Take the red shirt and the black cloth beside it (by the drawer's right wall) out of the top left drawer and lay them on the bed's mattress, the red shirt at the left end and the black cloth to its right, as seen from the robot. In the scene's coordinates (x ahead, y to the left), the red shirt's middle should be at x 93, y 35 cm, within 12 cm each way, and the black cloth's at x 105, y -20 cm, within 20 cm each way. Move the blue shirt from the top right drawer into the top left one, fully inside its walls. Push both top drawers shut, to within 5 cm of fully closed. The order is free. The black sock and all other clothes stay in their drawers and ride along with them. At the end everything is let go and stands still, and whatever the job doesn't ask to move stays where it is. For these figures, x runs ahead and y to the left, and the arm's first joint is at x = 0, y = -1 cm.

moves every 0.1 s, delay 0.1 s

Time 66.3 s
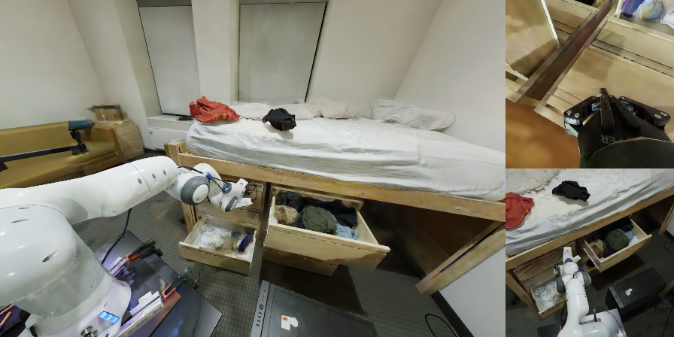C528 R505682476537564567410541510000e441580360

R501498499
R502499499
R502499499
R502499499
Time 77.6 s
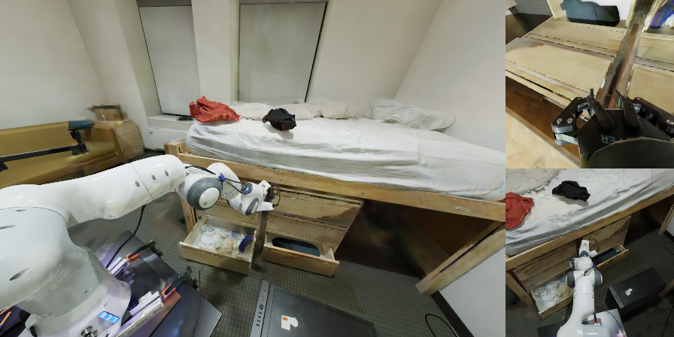C528 R544672452549566557413541527057e456571351

R485490460497504503531
R491486469498504502523
R496485476498503502514
R498487480499503501505
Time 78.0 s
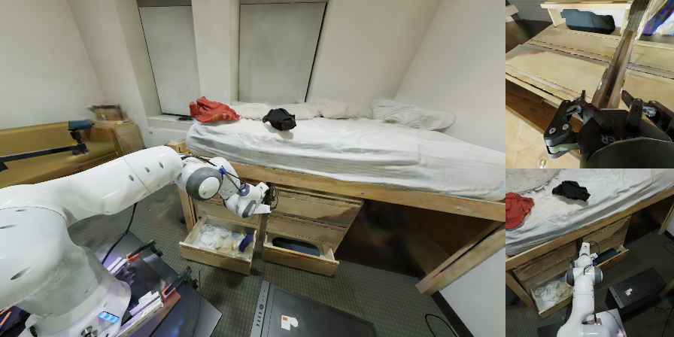C528 R540672447548568556413540527089e456564351

R499490481499503501500
R500493482499503501500
R500494482499503501500
R501493483500503501500
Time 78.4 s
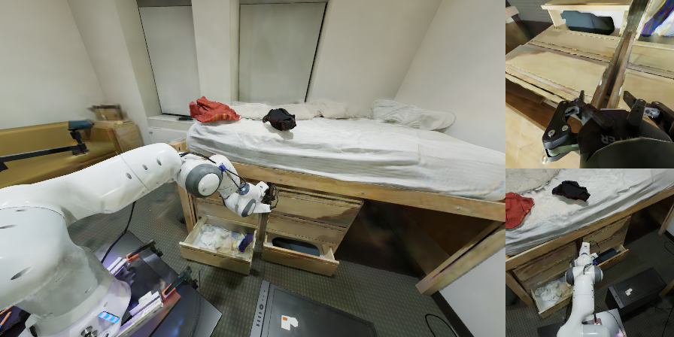C528 R540670447548568555413540528088e456561351

R499495484
R495502486
R492508488
R491511491
